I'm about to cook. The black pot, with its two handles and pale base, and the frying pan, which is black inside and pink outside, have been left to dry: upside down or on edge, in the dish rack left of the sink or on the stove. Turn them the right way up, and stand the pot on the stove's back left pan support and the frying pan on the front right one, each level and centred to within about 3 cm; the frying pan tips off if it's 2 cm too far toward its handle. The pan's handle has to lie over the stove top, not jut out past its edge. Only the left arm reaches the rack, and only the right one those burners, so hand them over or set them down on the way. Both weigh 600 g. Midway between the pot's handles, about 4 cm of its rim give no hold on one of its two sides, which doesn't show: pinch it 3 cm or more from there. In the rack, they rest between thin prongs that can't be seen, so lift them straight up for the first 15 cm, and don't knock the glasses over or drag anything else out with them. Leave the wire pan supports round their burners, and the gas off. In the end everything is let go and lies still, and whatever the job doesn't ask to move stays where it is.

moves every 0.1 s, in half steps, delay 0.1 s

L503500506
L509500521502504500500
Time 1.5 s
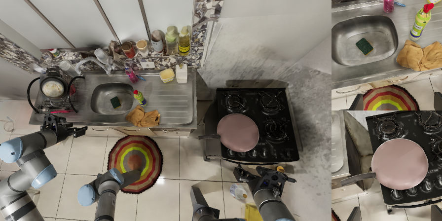C571 R577684249512587549597501476088 L371688297512589544597498478088

L519502546506510497500
L533504574510518497500
L556508605513526494500
L582514634517532491500
L616524655519540489500
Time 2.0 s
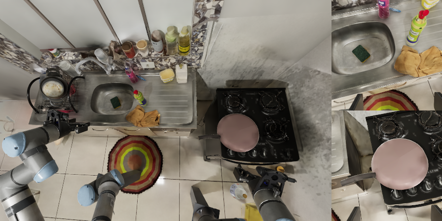C571 R577684249512587549597501476088 L376689307517587547595498470088

L652534670520546487500
L693548674522552485500
L661540634518542487500
L696554625518546485500
L733566612517550481500
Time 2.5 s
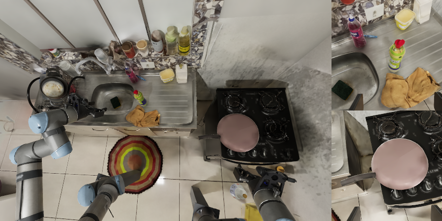C571 R577684249512587549597501476088 L399695330533580549586496449088

L692556585514540486500
L737572573516546482500
L774590551515552480500
L727574534512542482500
L768592509513548480500
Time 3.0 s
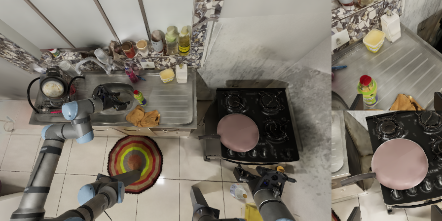C571 R577684249512587549597501476088 L433706343552572545570494429088

L700570499508536485500
L743588473510544482500
L776608440509550478500
L728590443508542483500
L755608408507548481500
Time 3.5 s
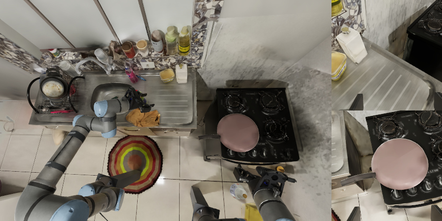C571 R577684249512587549597501476088 L469719340568565535552492415088

L685580425504534485500
L708594391504540483500
L722608359503544481500
L678588379504536485500
L685598352504540483500
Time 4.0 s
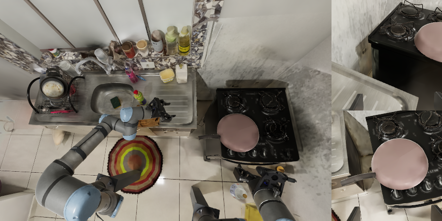C571 R577684249512587549597501476088 L501734325579558521532490406088

L676600337502540484500
L634578367500532488500
L629580358500532488500
L611574363500530488500
L598568370501526490500
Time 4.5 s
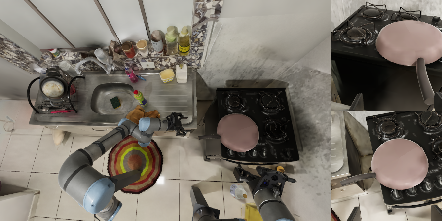C571 R577684249512587549597501476088 L523746304585552506514489402088

L576554394501522492500
L550536428499514494500
L530522455499508496500
L515510478
L508504489
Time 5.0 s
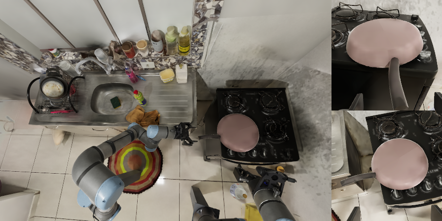C571 R577684249512587549597501476088 L532753291587549499505489401088

L503502495
L504502497
hold
hold
hold
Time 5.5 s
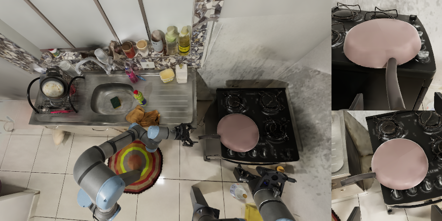C571 R577684249512587549597501476088 L533753291588548498504489401088

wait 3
L527534502500494502500
L577602499498484502500
L602636493498478502500
L590622493498480502500
L564588493498486500500
L536552495498490500500
L518526497
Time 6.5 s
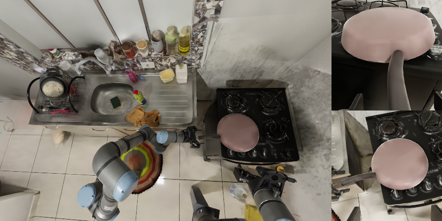C571 R577684249512587549597501476088 L545769290587549506513488402088

L508512499
L504506499
hold
hold
hold
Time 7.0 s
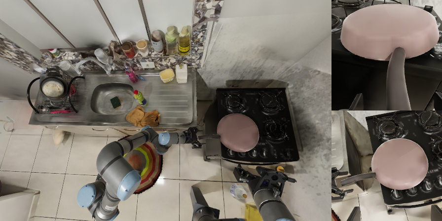C571 R577684249512587549597501476088 L546771290587549507515487402088

R500500500500500500460 L498498500502502500460
R500500500500500500460 L498496500502502500460
R500500500500500500460 L498496500500502500460
L498496500
R500500500500500500460 L498496500500500500460
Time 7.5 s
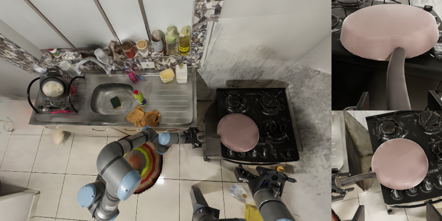C571 R577684249512587549597501476064 L546771290587549506514488402061

R500500500500500500474 L500496500500500500460
R500500500500500500489 L500498500500500500460
R500500500500500500491 L500500500500500500460
L500500500500500500462
L500500500500500500470
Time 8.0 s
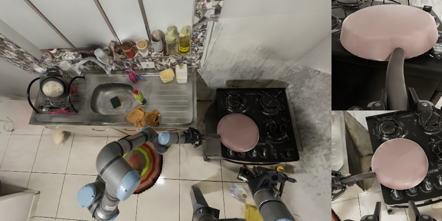C571 R577684249512587549597501476038 L546770290587549506514488402030

L500500500500500500470
L500490500500500502470
L500480500499498504490
L502462500499498506490
L504446501497498510490
L508426501498498512490
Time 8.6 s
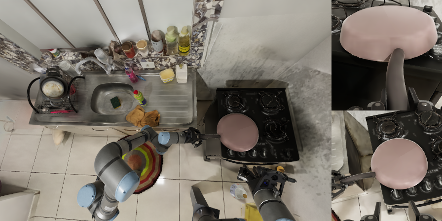C571 R577684249512587549597501476038 L546768290586551506515487402030

L512408502496498517490
L519388503497498519490
L525374504497498523490
L533364505497498523490
L541360506496496525490
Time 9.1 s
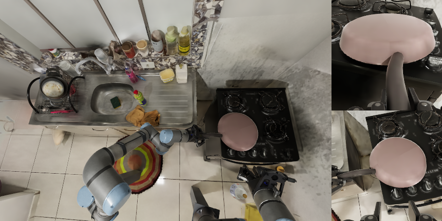C571 R577684249512587549597501476038 L548753291580559506517487402030

L550360511496498525490
L555362514498498525490
L568360520498500525490
L579358527498502525490
L593360529498504525490
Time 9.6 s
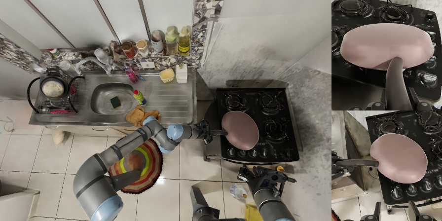C571 R577684249512587549597501476038 L557733293572570506520487403030

L604362531498504527490
L606380531498504525490
L605390527498504525490
L597408524499504520490
L588422520499504518490
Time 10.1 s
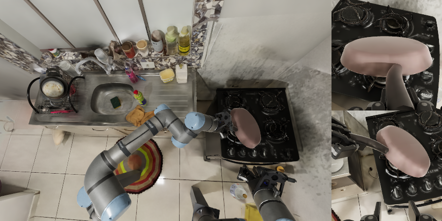C571 R577684249512587549597501476038 L572714298562578503519488403030

L575440515500504514490
L562452511500504512490
L544470508499502508490
L527482504501502506490
L516492502
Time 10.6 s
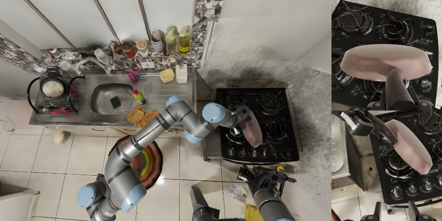C571 R577684249512587549597501476038 L582705300557582502519489402030

L508498501
L504500499
hold
hold
hold
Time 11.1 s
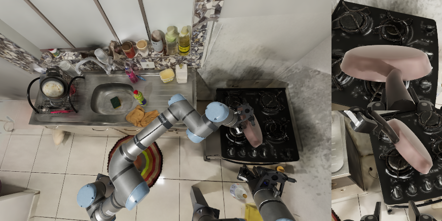C571 R577684249512587549597501476038 L583705301556583502518490402030

hold
R497534505490500497500
R487622508462498487500
R477740497421496469500
R479726495425496471500
R482798458395490447500
R490728457417492456500
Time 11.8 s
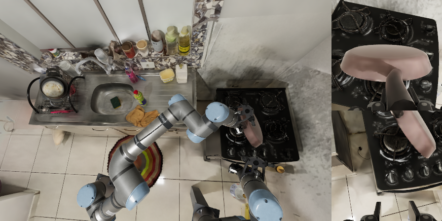C571 R575709249520595523597485479038 L583705300556583502518490402030

R503764413393480429500
R509694424417482441500
R533700390398468412500
R559670376389452389500
R577630380386436369500
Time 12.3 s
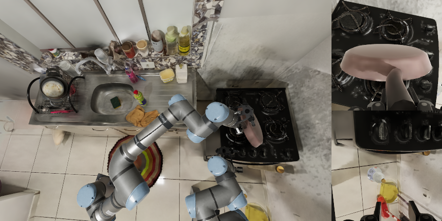C571 R576744237553583480585447506038 L583705300556583502518490402030

R585578401394428370500
R573532435418434393500
R552506466445452427500
R530496485467470456500
R515496494483484478500
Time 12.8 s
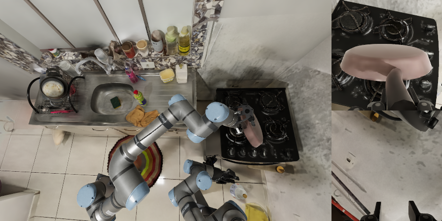C571 R586754225593530477538426556038 L583706300556583502518490402030

R508498497492492489500
R504498499497496494500
hold
R499496504
R494488515499500496500
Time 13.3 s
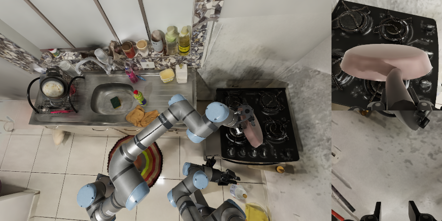C571 R587753224595524479532427560038 L583705300556583502518490402030

R485476533501502494500
R476460556502504488500
R467446580504506483500
R458432603505506477500
R454424628504506473500
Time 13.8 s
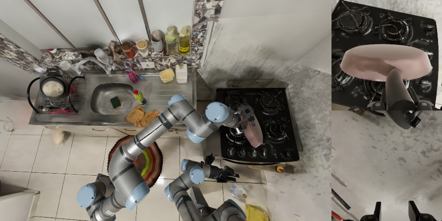C571 R584748231596518478528424559038 L583705300556583502518490402030

R449418651504506469500
R448418671503504465500
R451420689503502463500
R455428703503500463500
R460438714503498463500
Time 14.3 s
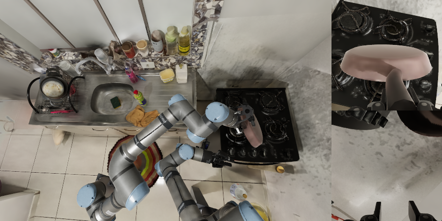C571 R576736256597501477515420558038 L583705300556583502518490402030

R470452721501498464500
R480466723501496465500
R492482720499494468500
R505498714498492470500
R515510702496492472500
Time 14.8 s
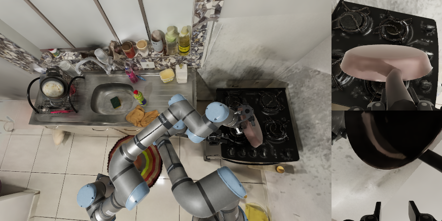C571 R572730289596483480498419558038 L583705300556583502518490402030

R525522688495492477500
R533532671495492479500
R540540652495492482500
R544542633496492484500
R544544611496492488500
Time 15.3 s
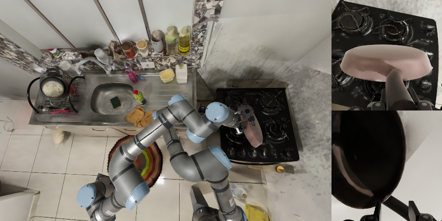C571 R575734315595471485485422560038 L583705300556583502518490402030

R544540591497494490500
R538534569497496494500
R531524548
R522516529
R514508514
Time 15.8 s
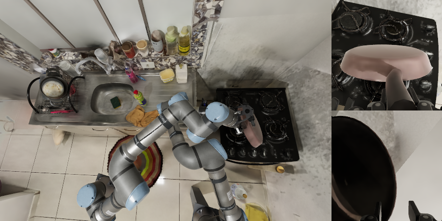C571 R580739327594467489480424561038 L583705300556583502518490402030

R509502507
R506500501
R506498499
R506498499
R504498499
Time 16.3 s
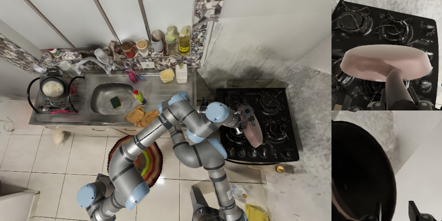C571 R581740328594467489480423561038 L583705300556583502518490402030

hold
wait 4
R540482496
R619450487500502502500
R661434479502504502500
R642438479
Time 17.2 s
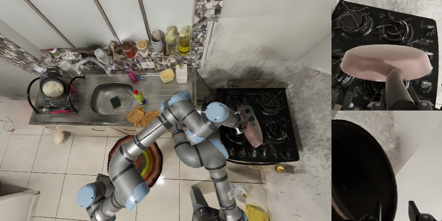C571 R589737327594467488481423561038 L583705300556583502518490402030

R603456483
R559474489
R529484494
R516490498
R506494499
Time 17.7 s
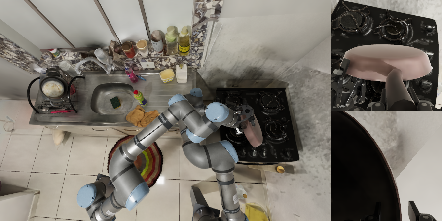C571 R602732325594468486482423561038 L583705300556583502518490402030

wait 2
R496502501
R494502501
R494502501
R496502501
R496502501
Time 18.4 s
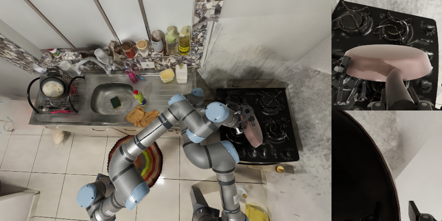C571 R602731325594468486482422561038 L583705300556583502518490402030

hold
R500500500500500500462
R500500500500500500462
R502500500500500500462
hold
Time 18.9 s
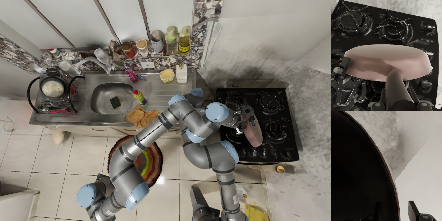C571 R602731325594468486482422561029 L583705300556583502518490402030

R502500500500500500471
R502500500500500500486
R502498500500500500490
R500498500500500500489
R500498500498500500489 L500500500498500500526
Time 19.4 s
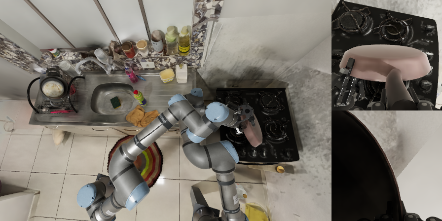C571 R602732325594468486482422560011 L583705301556583502518490402030

L500500500498500500526
L498500500498500500526
L498500498500500500526
L488496498500500500522
L475490498500500500507
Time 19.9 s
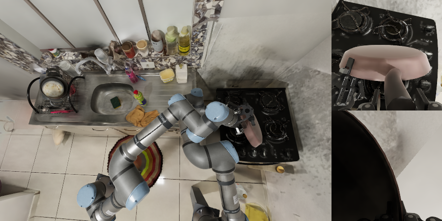C571 R602732325594468487482423561011 L582705300556583501518489402056

L471484496
L465480497
L463480495
L459478496
L457478494
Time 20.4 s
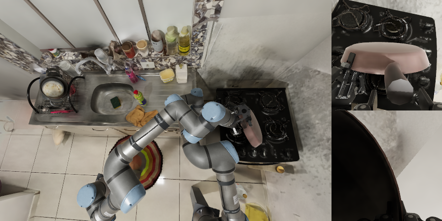C571 R602731325594468487482423561011 L578703300556583501518489402056

L455478494
L459480494
L459480494
L459478494
L457478494
